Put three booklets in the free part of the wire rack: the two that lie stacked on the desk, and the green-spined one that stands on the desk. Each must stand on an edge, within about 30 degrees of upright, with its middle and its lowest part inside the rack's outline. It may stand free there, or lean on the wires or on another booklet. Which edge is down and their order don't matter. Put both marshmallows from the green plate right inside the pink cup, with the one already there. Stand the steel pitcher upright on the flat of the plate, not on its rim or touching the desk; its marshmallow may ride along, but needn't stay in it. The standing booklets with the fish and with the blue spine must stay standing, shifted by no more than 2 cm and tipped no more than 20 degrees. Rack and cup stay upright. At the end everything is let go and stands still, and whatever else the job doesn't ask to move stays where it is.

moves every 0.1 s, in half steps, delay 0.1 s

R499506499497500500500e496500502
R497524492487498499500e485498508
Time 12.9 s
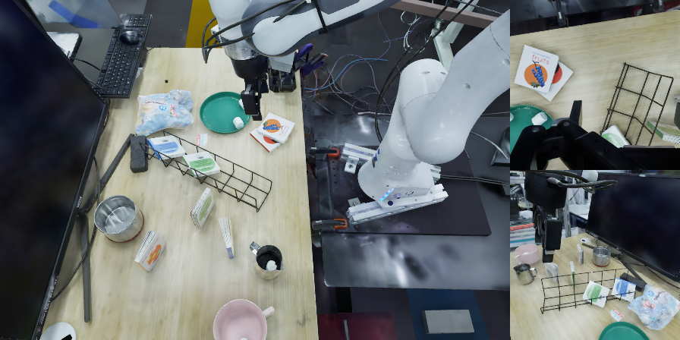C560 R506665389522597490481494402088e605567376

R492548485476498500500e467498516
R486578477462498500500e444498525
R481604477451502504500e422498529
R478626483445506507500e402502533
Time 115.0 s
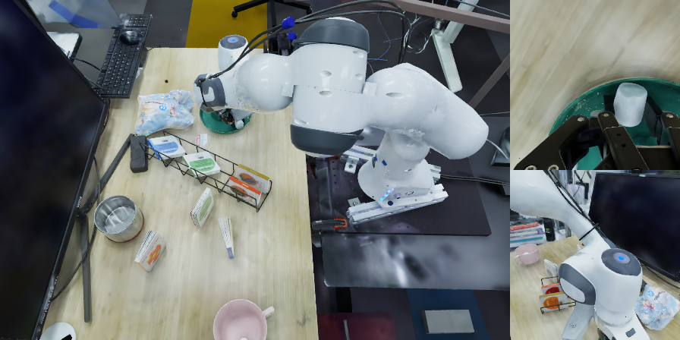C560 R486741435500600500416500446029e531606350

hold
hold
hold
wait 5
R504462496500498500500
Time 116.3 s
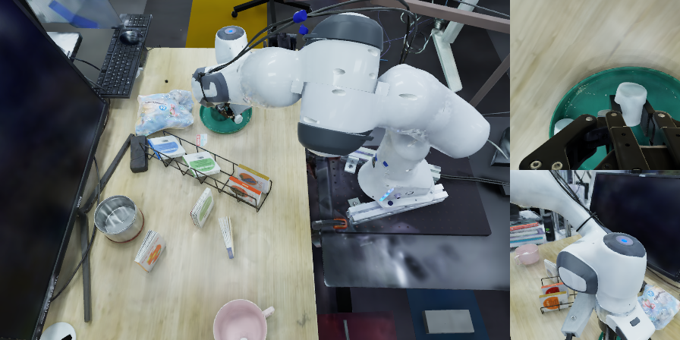C560 R485731435501600502419502441022e535601347

R511404420496460502500
R512436440496470502500
R511464464496480502500
R509488487497490500500
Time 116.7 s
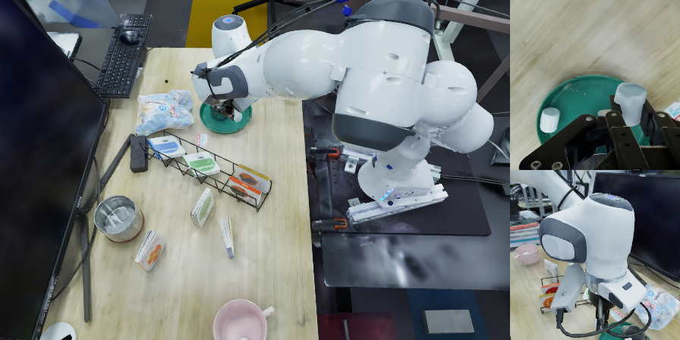C560 R485718425500600501429501430022e546592343

R506494503500494500500
R502494507
R499494507
R497494506
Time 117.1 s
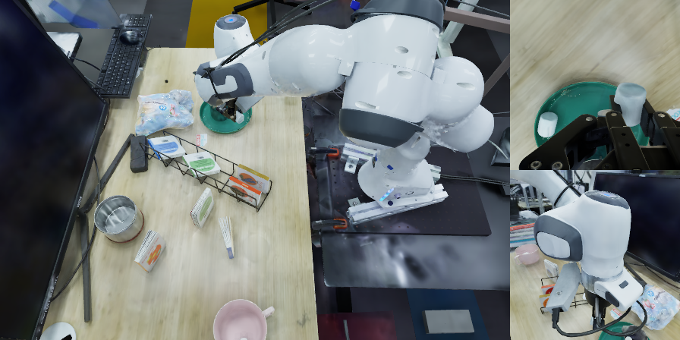C560 R487717424501600500430500428022e548590343

R496496504
R496496502
R494498500
R496498502
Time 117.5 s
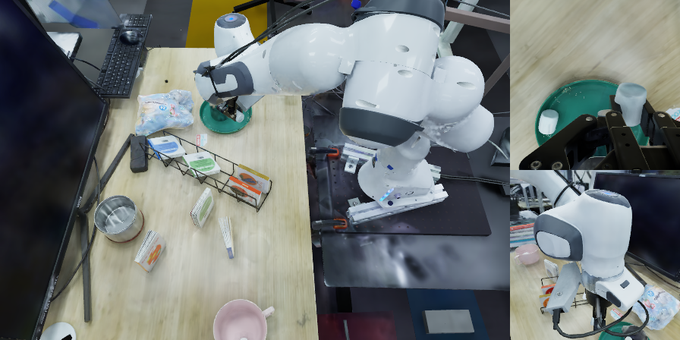C560 R487717424501600500431500427022e548589343

R496498502
hold
hold
hold
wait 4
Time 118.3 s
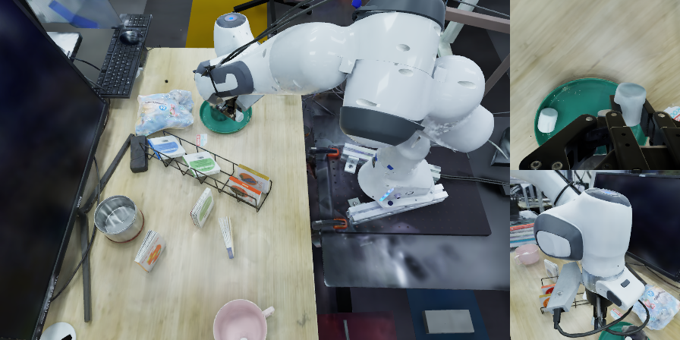C560 R486717424500600500432500427022e549589344

hold
Re508482524
Re516466547
R500502497e524452571
R501506493494502503500e529444589
R501504493492502503500e536442600
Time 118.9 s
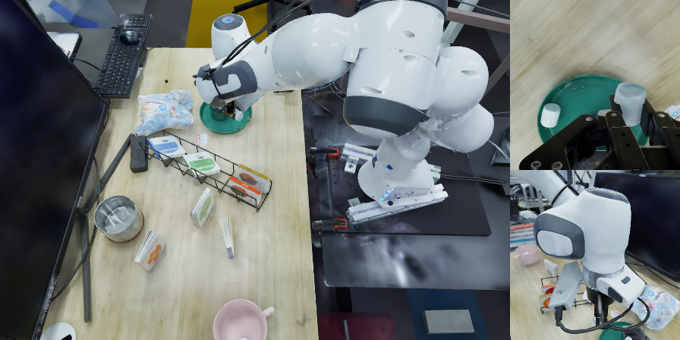C560 R486717425501600503432503426022e550586348

R503500494494502503500e540444604
R503498494e543450601
R502498491e542458596
R504502493e539468590
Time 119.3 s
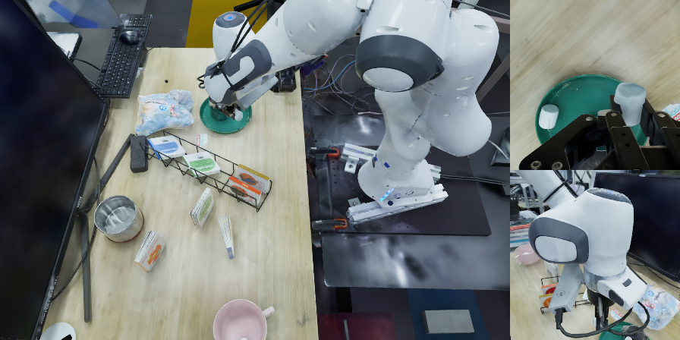C560 R485716425500600501432500427022e555579362

R507506495e535476586
R510510501e529484584
R512512505
R512512505
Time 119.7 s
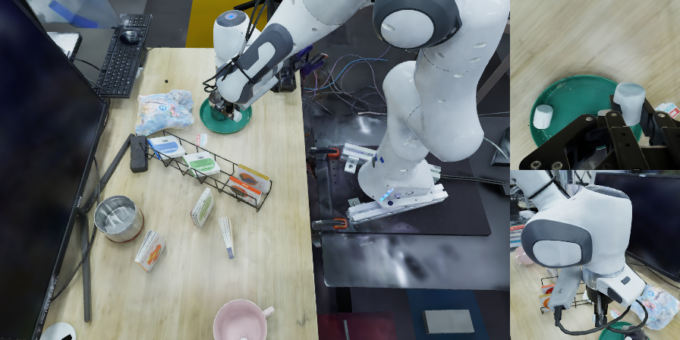C560 R485715424498600499432498427022e562574375

R510512504
R506514500
R503512500
R502508504
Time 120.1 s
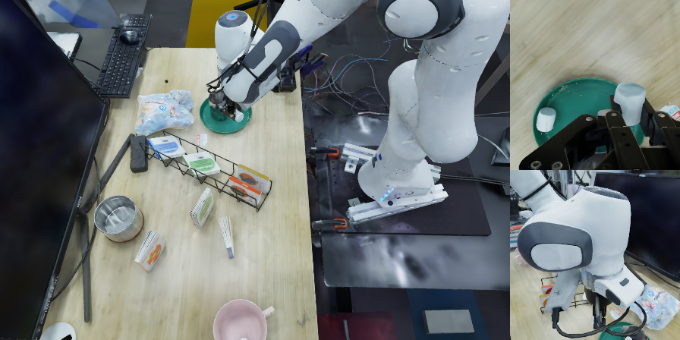C560 R486716423499600500432499427022e563573379

R500506508
R500506508
R499504507
R497504506
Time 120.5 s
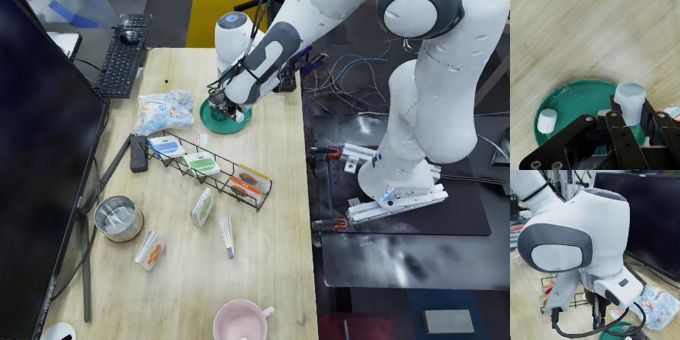C560 R487716424500600500432500427022e563574379

R494502503
R494500503
R494498500
R496498502
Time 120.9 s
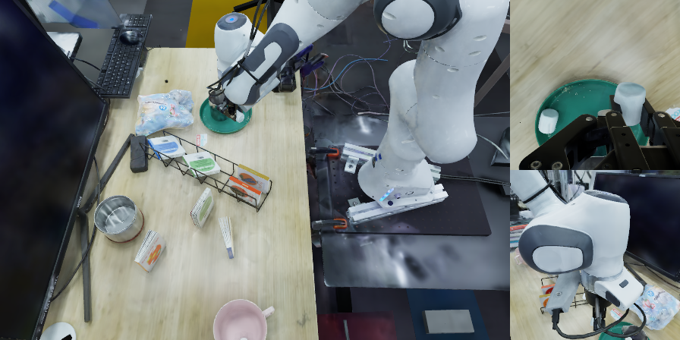C560 R487717424500600501432501427022e562574379

hold
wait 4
R503494467499492501500
R504488439499482501500
R505482412500474503500
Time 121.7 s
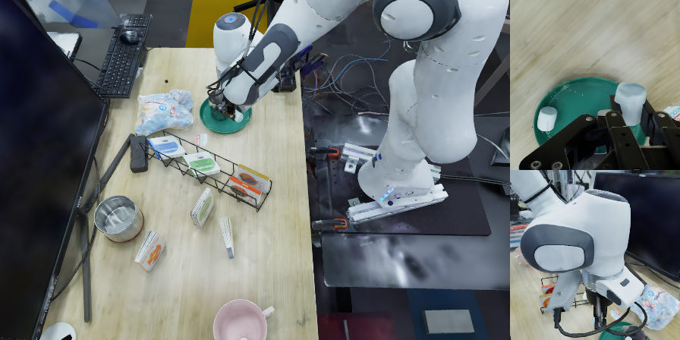C560 R486717423500600501433501426022e562574378

R509480419499478504500
R513474412499478507500
R516470409498476509500
R518468397496474510500
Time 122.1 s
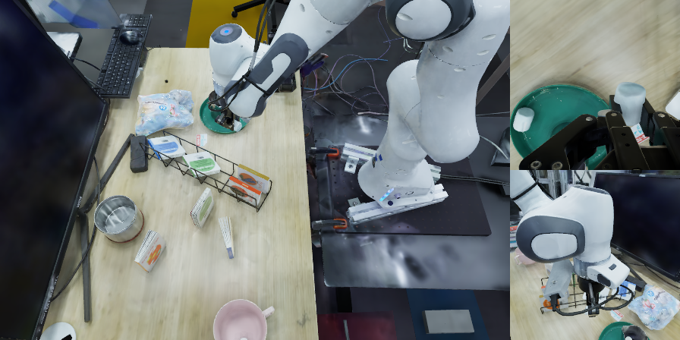C560 R485716413501600503443503418022e565572377

R517472413496480510500
R517472410496480510500
R519472409498476509500
R518470397498474509500
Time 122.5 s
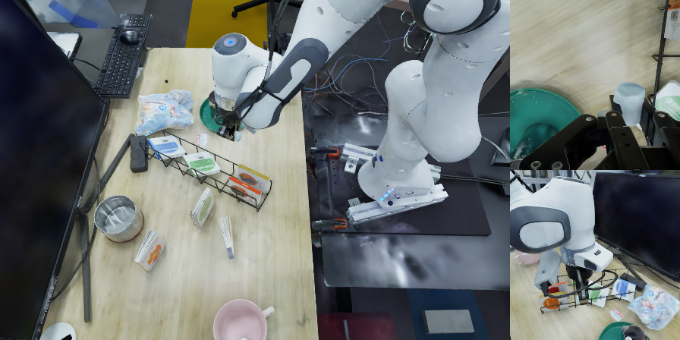C560 R485713401498600503453502412022e571570377

R518474416496480507500
R517474413496478507500
R519474411498476509500
R518474400498474509500
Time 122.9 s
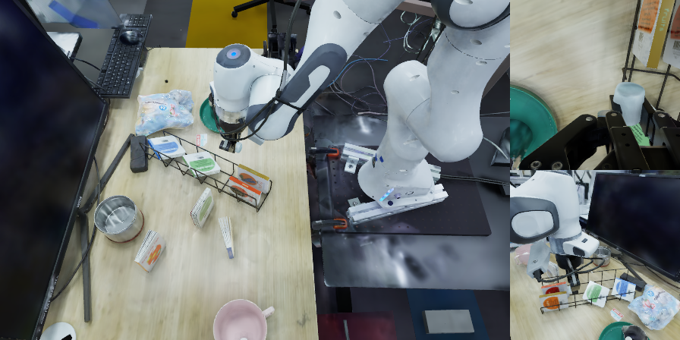C560 R486710389496600503464501407022e576569377

R518478416496480507500
R518476416496478507500
R519476414498476509500
R520474404499472507500
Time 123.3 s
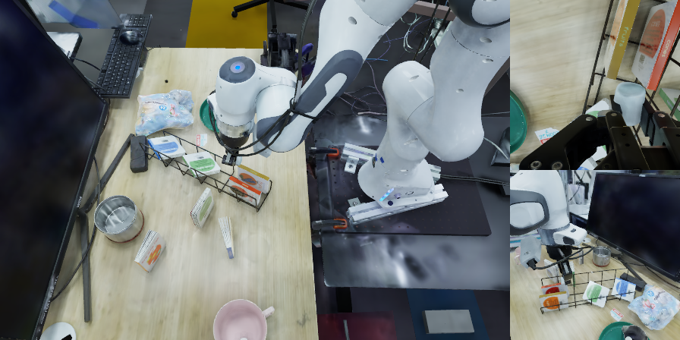C560 R486708377494600503475501403022e580568377

R519478420497478506500
R519478417497478506500
R520480416497476506500
R521480406497472506500
